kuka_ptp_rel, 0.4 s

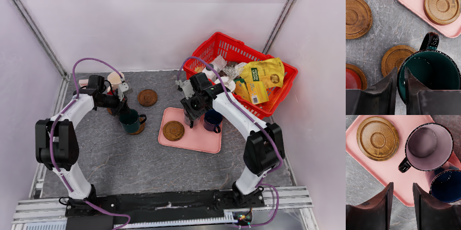R joints 24 98 83 -50 -7 -10, 340 -132 154, 32 29 -90, 60 -80 -4, 30. L joints -5 106 78 -36 47 47, 398 160 126, 24 -75 -62, -91 -39 13, 10. Camera -138 -13 967, 51 -3 -86, -5 -100 1

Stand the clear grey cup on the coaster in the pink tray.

R: PTP_REL {A1 1.27, A2 3.64, A3 1.59, A4 1.22, A5 1.63, A6 2.44}
R: GRIP(30.4)
L: PTP_REL {A1 -0.05, A2 -0.02, A3 0.03, A4 -0.04, A5 -0.04, A6 -0.02}
L: GRIP(0.0)
